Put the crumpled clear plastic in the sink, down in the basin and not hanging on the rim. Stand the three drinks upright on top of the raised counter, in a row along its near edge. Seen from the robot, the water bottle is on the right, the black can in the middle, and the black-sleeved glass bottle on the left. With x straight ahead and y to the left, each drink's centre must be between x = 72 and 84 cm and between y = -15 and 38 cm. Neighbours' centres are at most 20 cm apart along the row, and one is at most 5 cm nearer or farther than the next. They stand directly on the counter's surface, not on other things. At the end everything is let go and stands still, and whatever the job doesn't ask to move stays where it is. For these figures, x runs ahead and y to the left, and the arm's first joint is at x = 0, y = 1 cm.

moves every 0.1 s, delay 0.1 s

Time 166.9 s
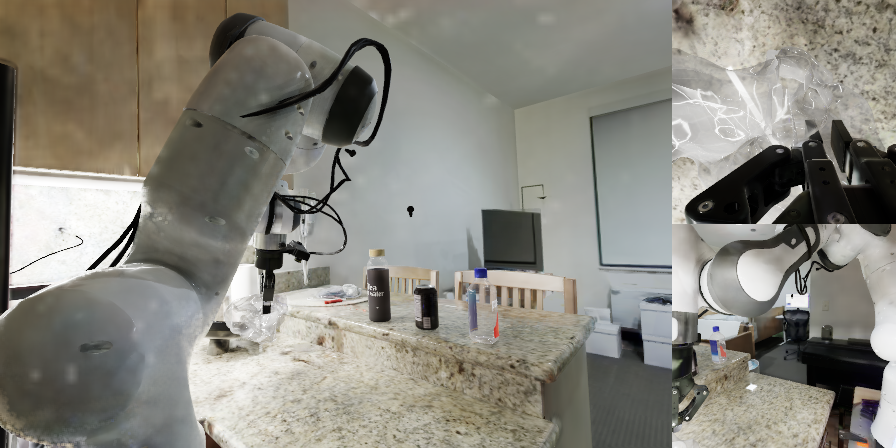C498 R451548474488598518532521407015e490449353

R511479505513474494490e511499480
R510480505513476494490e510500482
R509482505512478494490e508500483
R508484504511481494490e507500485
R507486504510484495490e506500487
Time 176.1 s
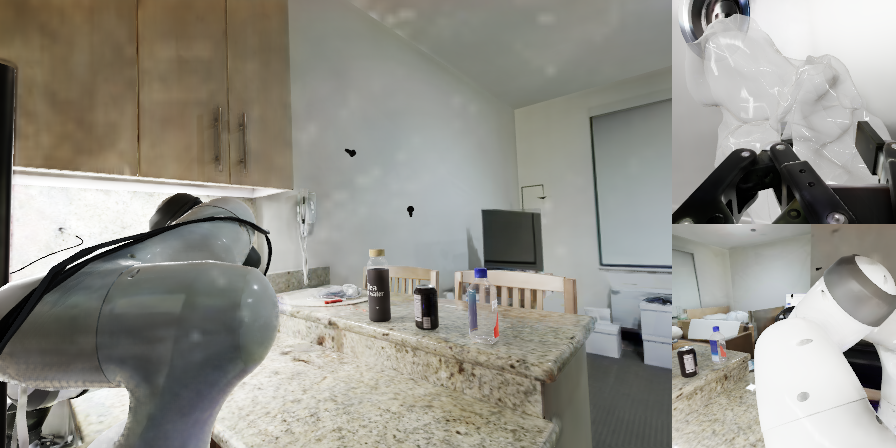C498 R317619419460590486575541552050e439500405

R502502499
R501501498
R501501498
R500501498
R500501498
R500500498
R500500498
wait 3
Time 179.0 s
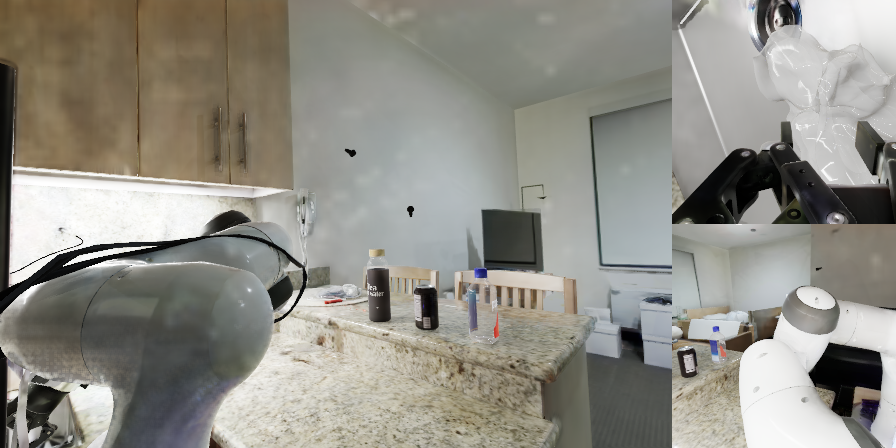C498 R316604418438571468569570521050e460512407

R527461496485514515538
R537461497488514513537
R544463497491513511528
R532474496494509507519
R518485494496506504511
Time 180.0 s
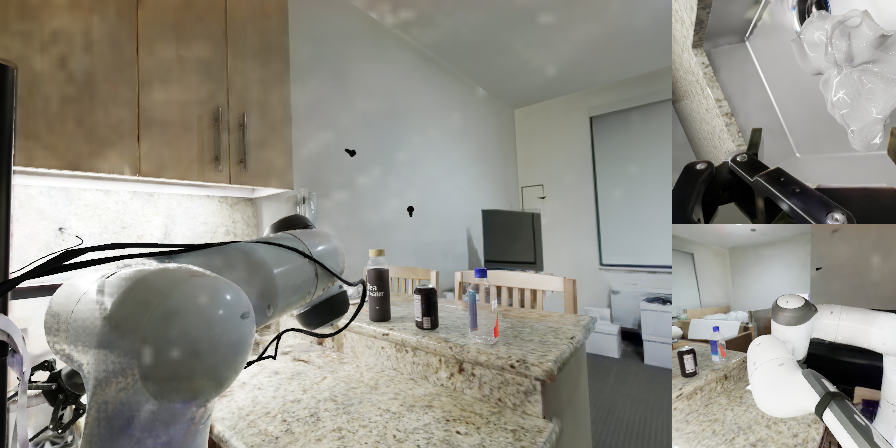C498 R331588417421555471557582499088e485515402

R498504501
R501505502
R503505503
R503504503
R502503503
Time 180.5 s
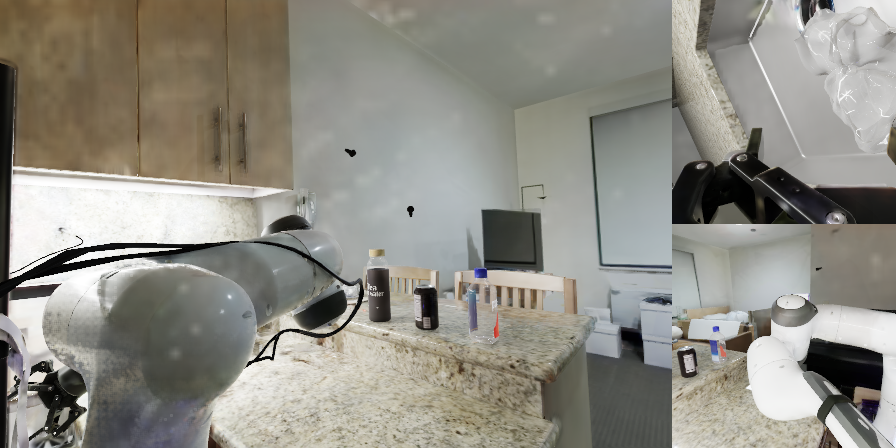C498 R330589417421554471557582497088e484515402

R502501502
hold
hold
hold
hold
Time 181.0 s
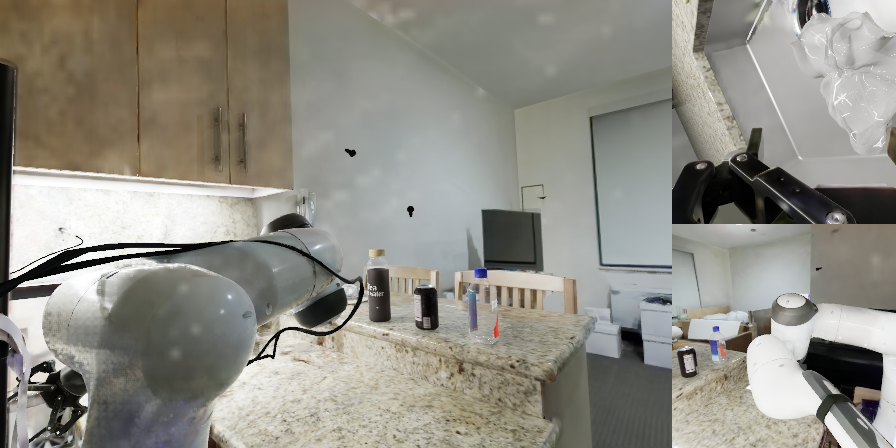C498 R330589418421555471558582498088e484514402

hold
hold
hold
hold
hold
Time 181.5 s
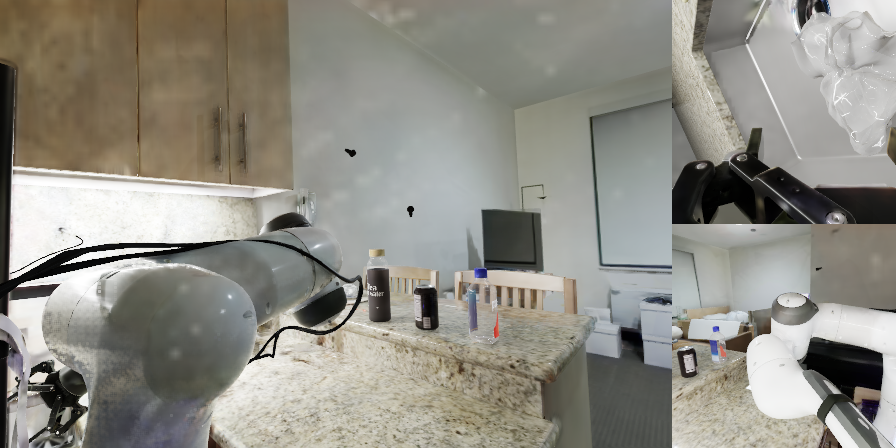C498 R330589417422555471558582498088e483514402

hold
hold
hold
hold
hold
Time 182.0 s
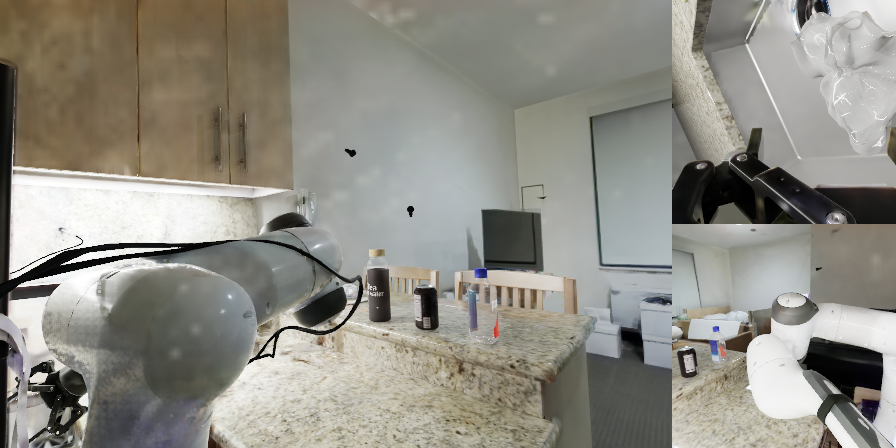C498 R330589417422555471558582498088e483514402

hold
hold
hold
hold
hold
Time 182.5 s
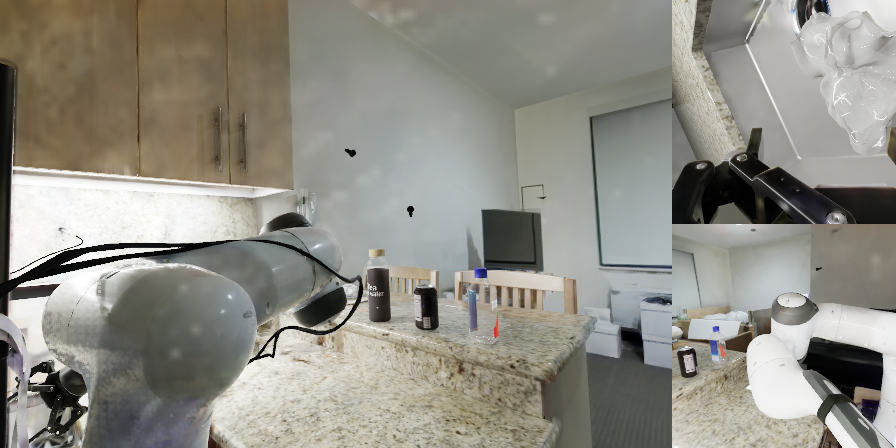C498 R330589417422555471558582498088e483514402

done
